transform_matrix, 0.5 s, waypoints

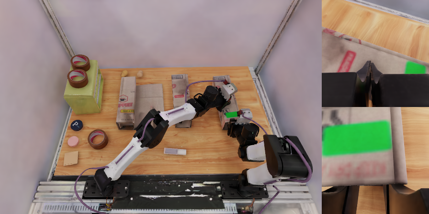R 316 -311 36, 92 3 -40, 3 -100 1, 34. L 408 -289 113, 38 -89 -26, -92 -39 0, 0. Camera -177 42 951, 55 2 -83, 1 -100 -2
right matrix: 0.397 0.035 0.917 0.316 0.025 -0.999 0.027 -0.311 0.918 0.012 -0.397 0.036; gripper: 0.034
left matrix: 0.100 -0.919 0.380 0.408 -0.245 -0.393 -0.886 -0.289 0.964 -0.004 -0.264 0.113; gripper: 0.000

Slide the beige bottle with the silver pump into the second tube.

right matrix: 0.310 0.041 0.950 0.322 0.017 -0.999 0.038 -0.306 0.951 0.004 -0.311 0.037; gripper: 0.000
left matrix: 0.124 -0.921 0.369 0.405 -0.277 -0.389 -0.878 -0.286 0.953 0.006 -0.304 0.097
